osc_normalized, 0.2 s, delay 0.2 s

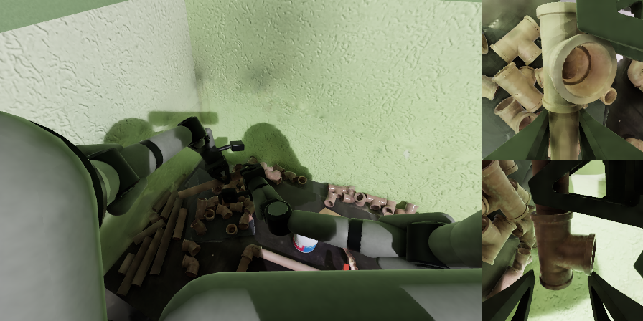R 549 36 147, 89 27 -37, 31 24 92, 52. L 542 111 122, -23 -42 -88, -91 -22 34, 25. Base. Camera 65 58 694, 70 0 -71, -1 -100 -1

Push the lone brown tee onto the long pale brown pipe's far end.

[-0.090, 0.069, -0.007, 0.049, 0.165, -0.031, -0.16, 0.084, -0.008, 0.151, -0.147, -0.056, 0.106, 1.00, 0.000, 0.000, 0.000]
